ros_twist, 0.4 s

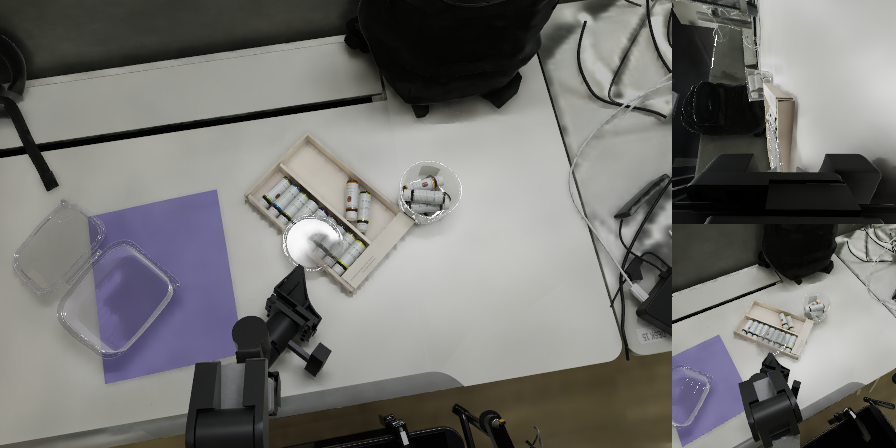R 468 -126 25, 65 -69 -31, -21 22 -95, 29. Camera 251 -164 1089, 27 -5 -96, -18 -98 0

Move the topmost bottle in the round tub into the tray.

twist: {linear: {x: -0.024, y: 0.010, z: 0.117}, angular: {x: -0.02, y: 0.11, z: -0.01}}
gripper: {position: 0.039}
